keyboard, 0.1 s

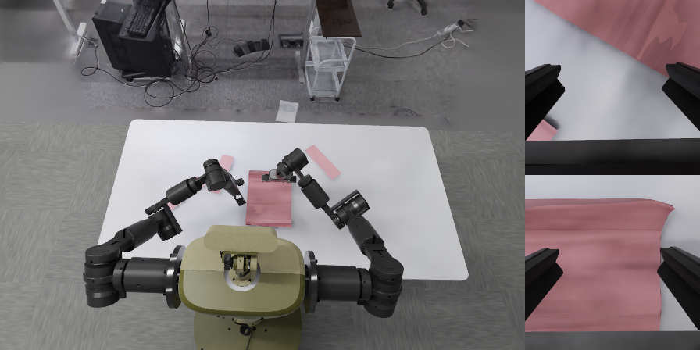R 100 1309 655, 2 94 34, 100 0 -4, 78. L -80 1309 580, 25 96 9, 45 -4 -89, 78. Camera 1379, 2 89 46, 100 -2 0

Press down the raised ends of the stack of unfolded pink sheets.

L> d10 s2 e1
